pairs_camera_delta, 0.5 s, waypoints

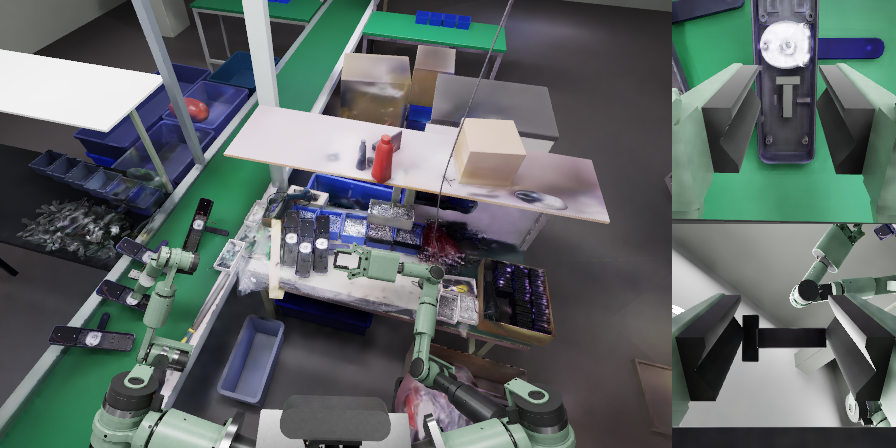R 8 113 1132, -98 -16 -10, -17 98 9, 42. L -674 226 1213, -57 41 71, 22 -75 62, 28. Camera 1244, 2 -63 -77

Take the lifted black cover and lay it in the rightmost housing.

R: position x=+0 y=+0 z=+0 grip=-11 | L: position x=+148 y=-39 z=+72 rotation rx=+1.2 ry=+28.9 rz=+18.1 grip=+2
